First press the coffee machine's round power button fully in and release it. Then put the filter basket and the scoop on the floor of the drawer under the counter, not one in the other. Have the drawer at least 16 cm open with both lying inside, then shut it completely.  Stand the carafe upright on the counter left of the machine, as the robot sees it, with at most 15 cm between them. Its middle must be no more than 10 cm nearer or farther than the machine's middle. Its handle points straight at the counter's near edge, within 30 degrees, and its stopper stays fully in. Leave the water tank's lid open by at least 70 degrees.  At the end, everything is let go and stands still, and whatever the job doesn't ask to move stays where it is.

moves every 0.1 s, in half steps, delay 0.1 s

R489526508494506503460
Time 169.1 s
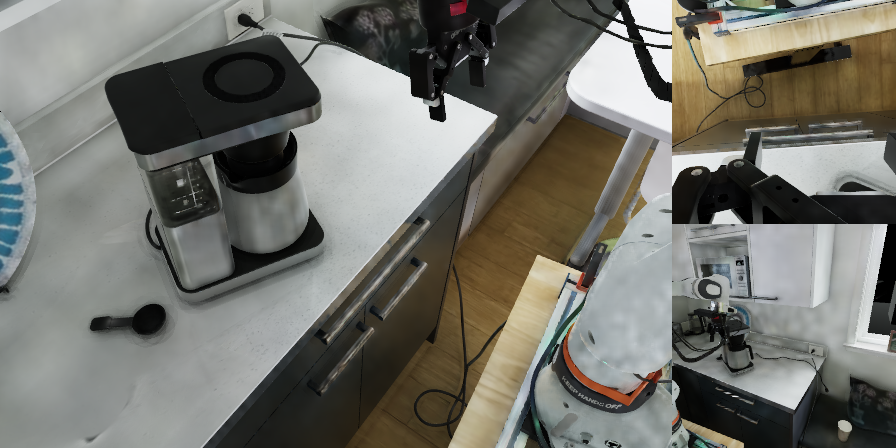C550 R541636414521596484435501424088e614575346

R476554515485512508460
R466572521480516512460
R461586527476520512460
R460590529475520514460
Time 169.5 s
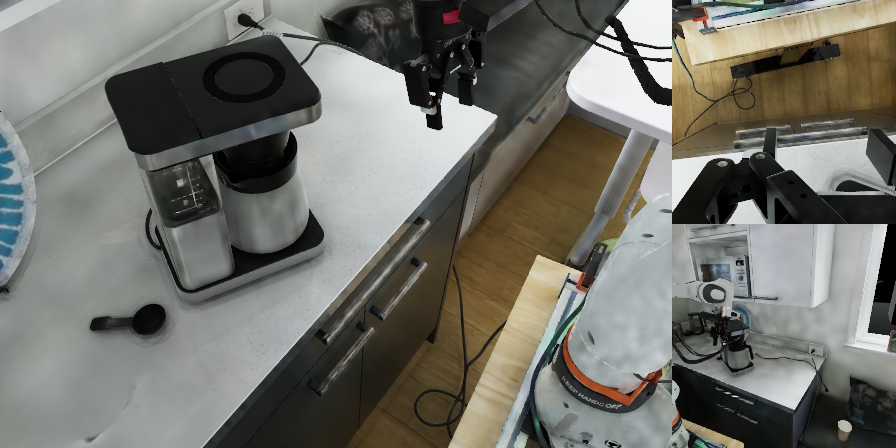C550 R539643416517596477432495427063e612575349

R460586529476520512460
R460584529475520514460
R460584529475518514460
R460580529476518515469
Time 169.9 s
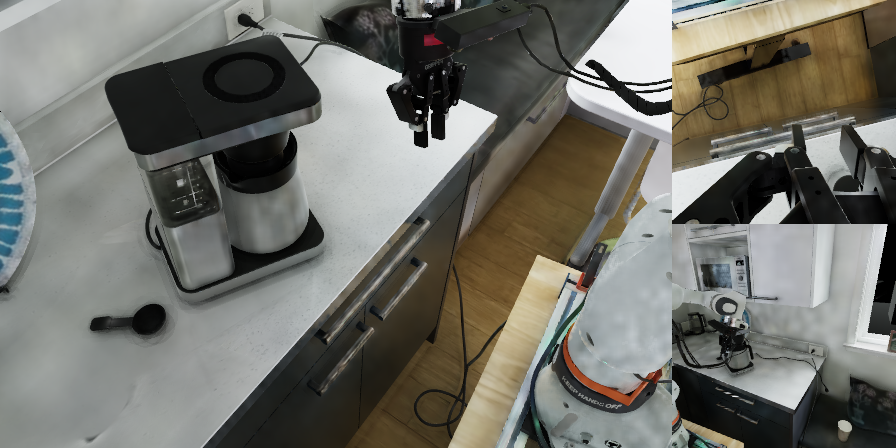C550 R533656419509593464425483436027e606573356

R461582531475518516478
R461584531475518516486
R461580531476518515500
R461584531478518516500
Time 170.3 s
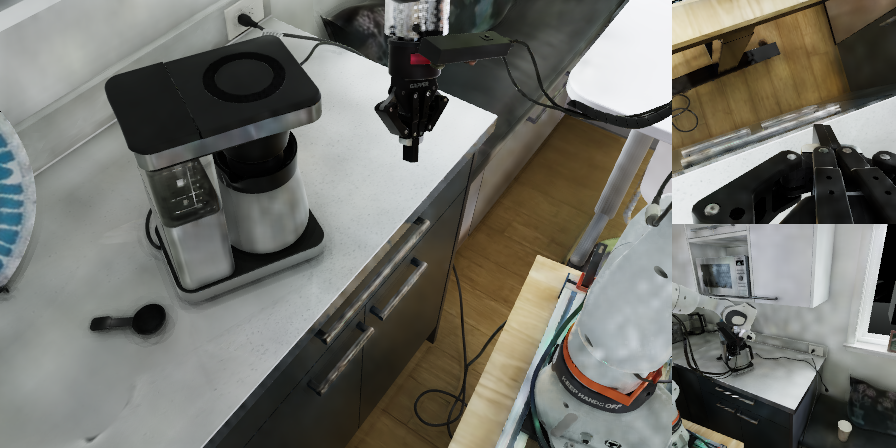C550 R527668423499588453421470446000e597572364

R458584532478518516500
R460582533480518517500
R460582533482520517500
R457582534485520519500
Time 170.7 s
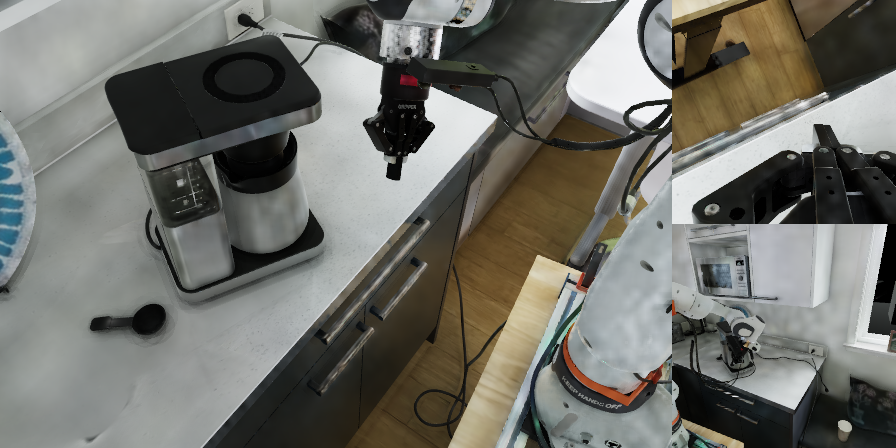C550 R522681425488582444419460458000e588573372

R457580534488520519500
R455580530491522518500
R454582528494524520500
R457576525497524519500
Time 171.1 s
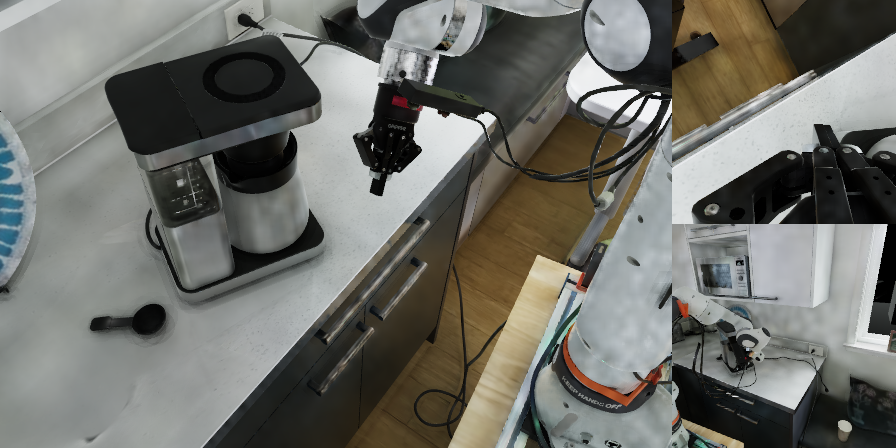C550 R516693429476577441418451470000e580576380

R472556519497518514500
R478546516498516512500
R478538516501514512500
R477534513502514513500
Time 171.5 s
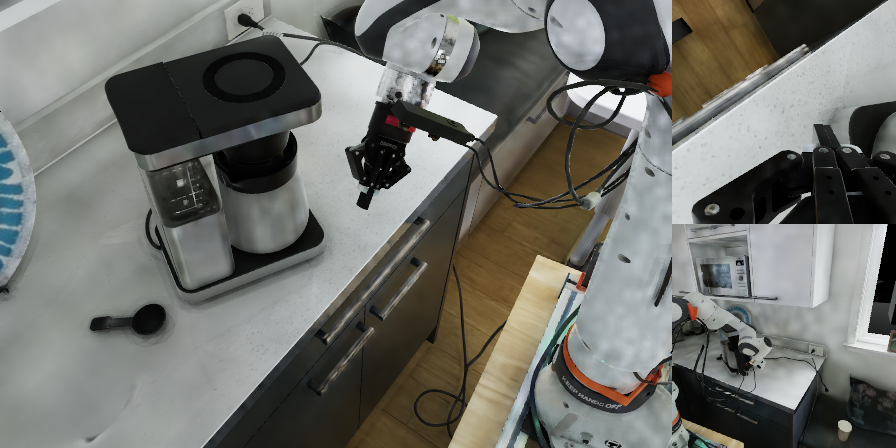C550 R511703431466574442419446478000e574578384

R481532510502512513500
R485528508502510510500
R487522507502508510500
R487520507501508507500
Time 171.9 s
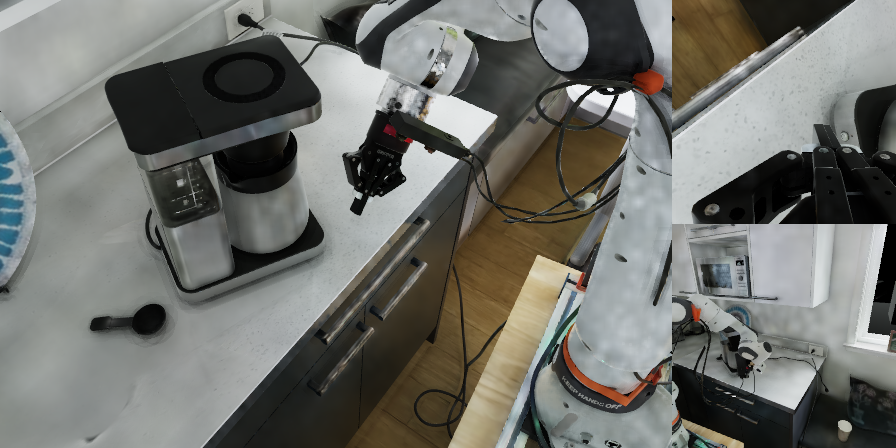C550 R508707432460572444420442483000e572580386

R487518507502508508500
R487518507502508508500
R489516508502506508500
R494510506502504505500
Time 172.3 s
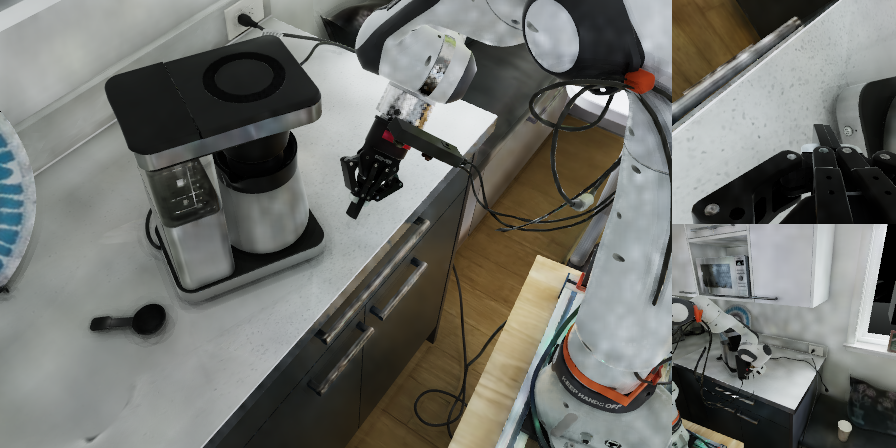C550 R507710432456572445421441485000e570580387

R496506507
R496502507
R496500507
R496500507
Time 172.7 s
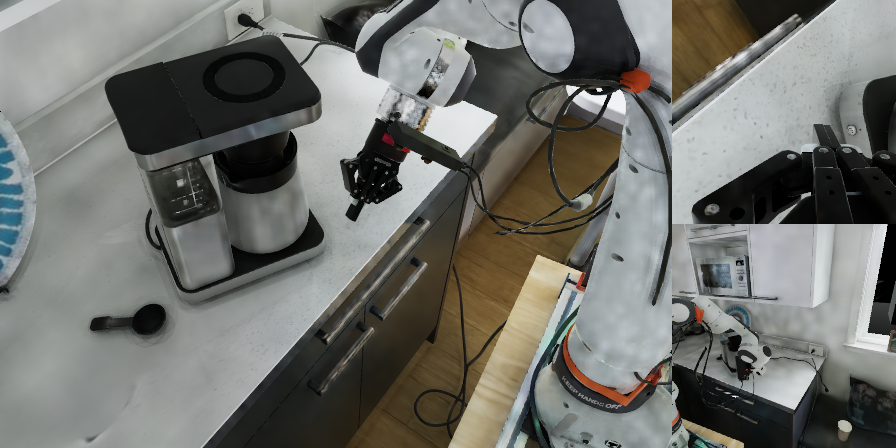C550 R506711432456571445421440486000e570581388

R496500507
R497500505
hold
hold
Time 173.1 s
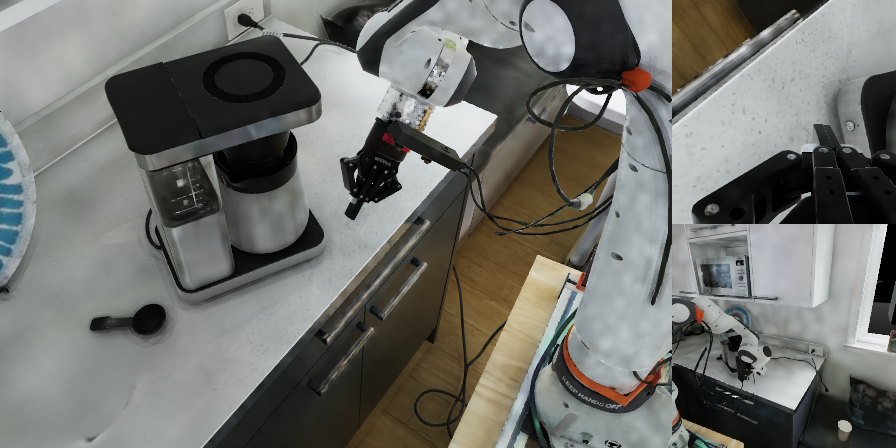C550 R506711433454571446422439486000e570581388

hold
hold
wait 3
R480510491
R465518486
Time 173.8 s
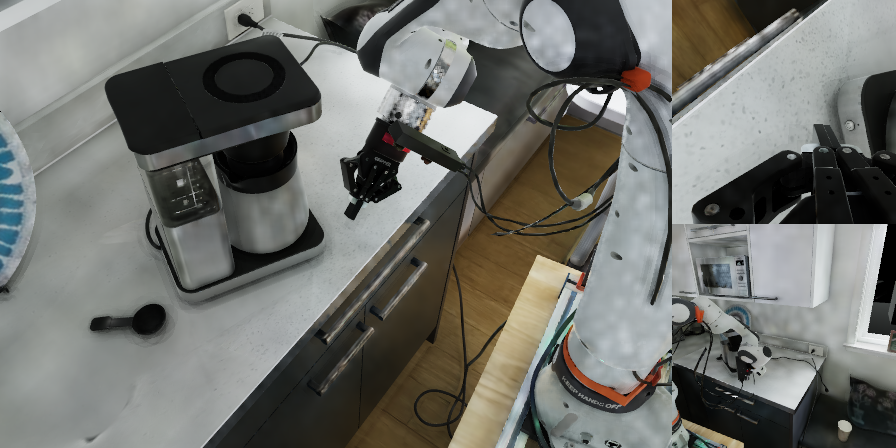C550 R506711433454571447422439486000e570581388

R456524481
R465522486
R468518488
R470512493500500500500
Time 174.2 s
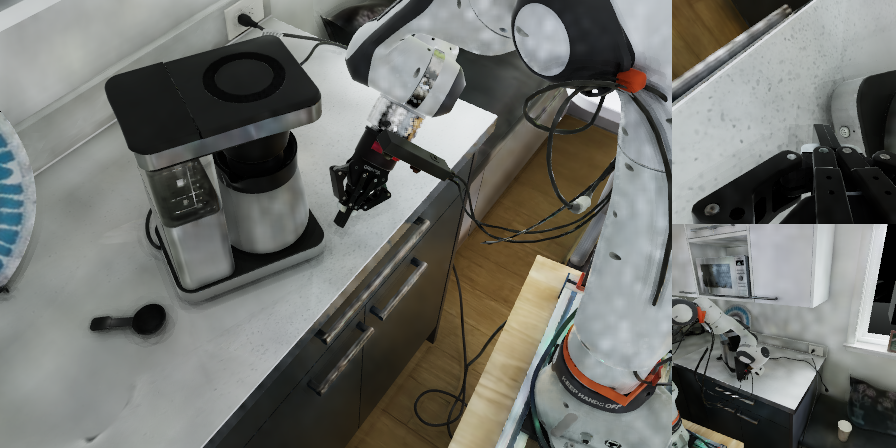C550 R501714430454571447422439487000e568582389

R474506498
R476504499
R478502499
R478502499
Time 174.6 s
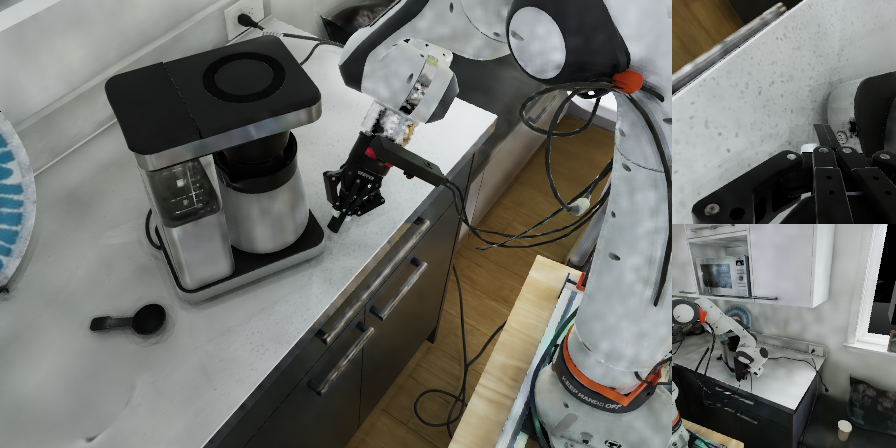C550 R498715429453570447422438487000e567582389

R478500499
R476500499
R476500499
R478502499
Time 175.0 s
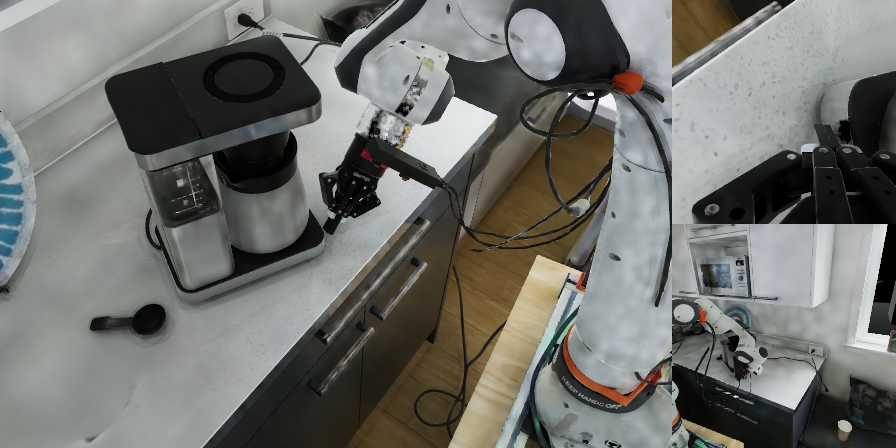C550 R496715428453570447423438487000e566583389

R479502498
R482502500
R484500501
R484500501
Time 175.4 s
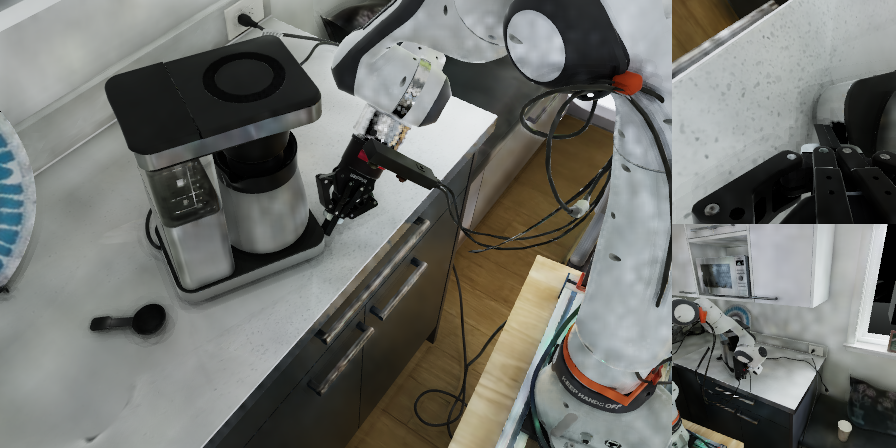C550 R495715427453570447423438486000e566583388

R484500501
R484500501
R484498501
R485498499
R485498499
R485498499
R511486508498502499534
R537474520498504499534
R553466524497504501532
R576460515495508509523
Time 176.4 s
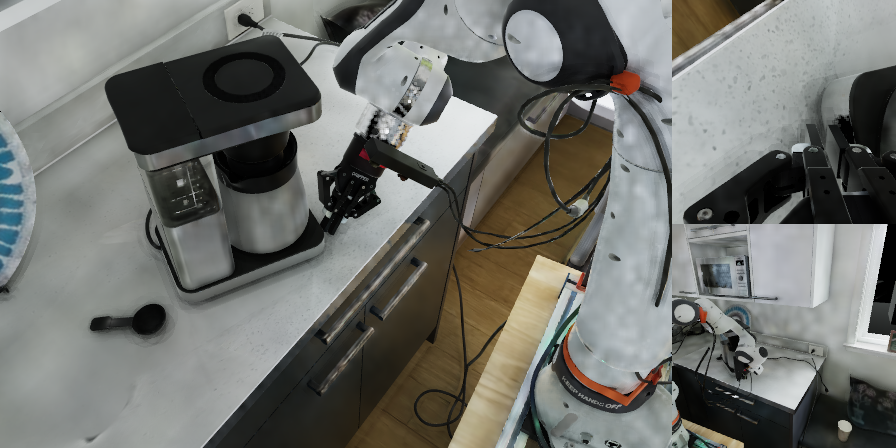C550 R496715429452571448422438487015e566583389

R597458501494512515515
R612458489493516521506
R592462481493512521500
R587458476494514524500
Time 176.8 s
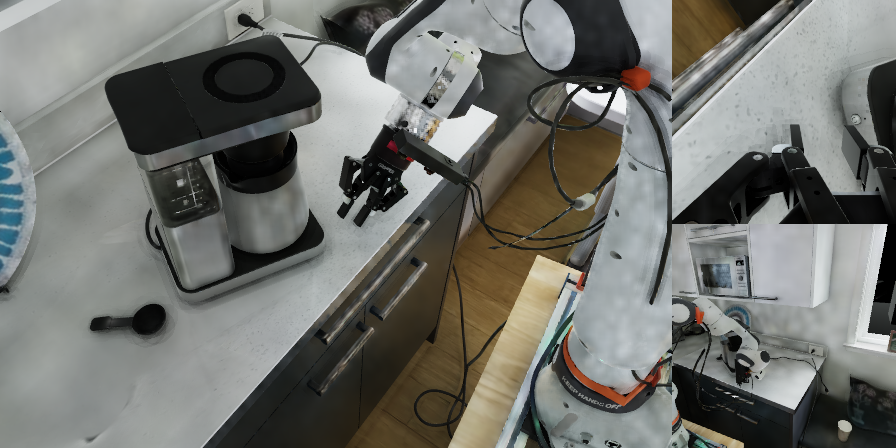C550 R508713433446568451424435493035e571581388

R586458475493516526500
R592458476494520528500
R576460477493516526500
R580466481495520527500
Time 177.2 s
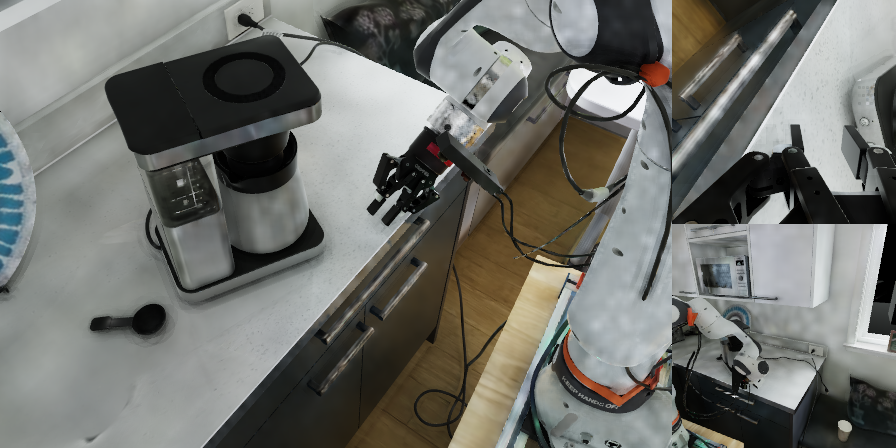C550 R520711432436562454430428501034e578578387

R581472484496522529500
R577478487497522530500
R575498495499526531500
R570518505501530532500
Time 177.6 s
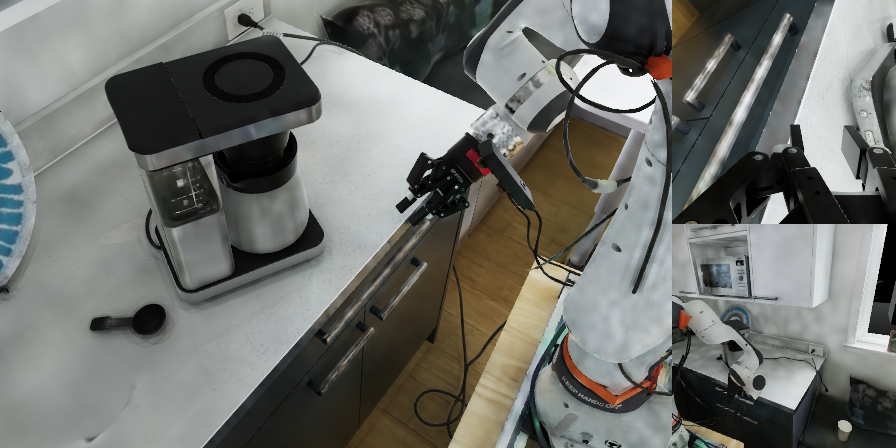C550 R532710432425554461439421509034e583578388

R555524507499526527500
R543546514501524523500
R532562521502524522500
R526576527504526522500
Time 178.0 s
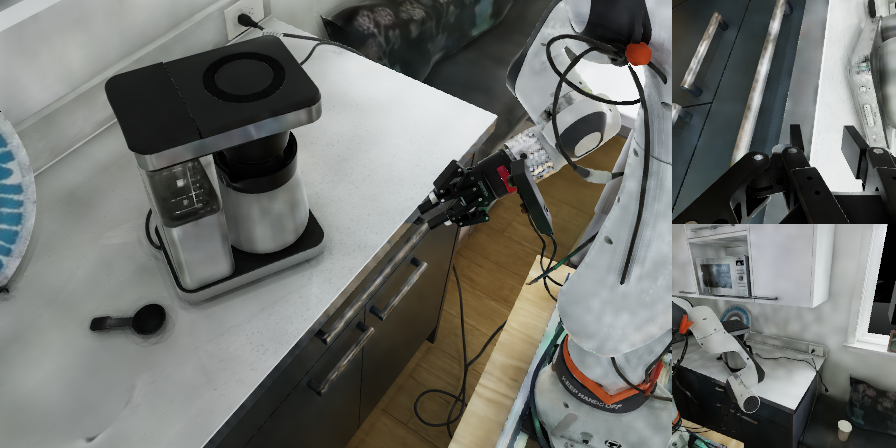C550 R540715435414545474450415516034e584580394

R521558520502518517500
R523564526502518517500
R519566533504520518500
R518568539506522519500
